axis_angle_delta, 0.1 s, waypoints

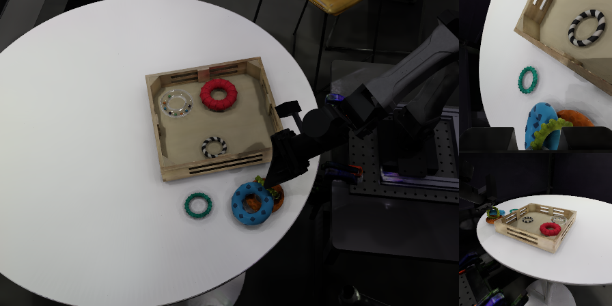R 358 223 78, 81 20 -55, -34 -61 -72, 9. Camera 402 740 1071, 4 -51 -86, -100 -9 0

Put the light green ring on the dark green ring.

position: -1.2 -2.1 2.8; rotation: -0.69 -0.57 0.44 8.4; gripper: 0.2
